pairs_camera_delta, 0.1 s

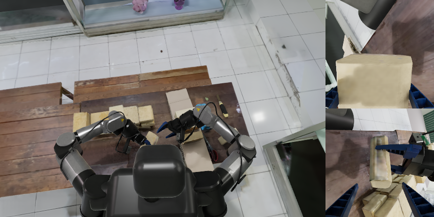R 1 153 1099, -74 51 43, -66 -45 -60, 77. L -92 231 1139, 53 66 54, -60 -16 78, 90. Camera 1296, 0 -38 -92

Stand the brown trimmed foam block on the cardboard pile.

R: position x=-4 y=+3 z=+2 rotation rx=-0.2 ry=-0.2 rz=+0.2 grip=+1 | L: position x=+0 y=+0 z=-1 rotation rx=-0.1 ry=+0.1 rz=+0.2 grip=-40
